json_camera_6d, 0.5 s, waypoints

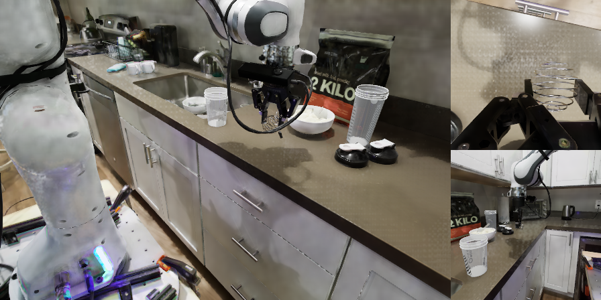R 136 -79 757, 0 85 53, -80 -32 51, 50. Camera 435, 0 -86 -51
{"arm": {"position": [0.136, -0.079, 0.757], "rotation": [-0.606, 0.420, -0.676, -0.796, -0.321, 0.514], "gripper": 0.050}}

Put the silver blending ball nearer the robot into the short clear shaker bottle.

{"arm": {"position": [0.144, -0.090, 0.750], "rotation": [-0.612, 0.402, -0.681, -0.791, -0.313, 0.526], "gripper": 0.010}}
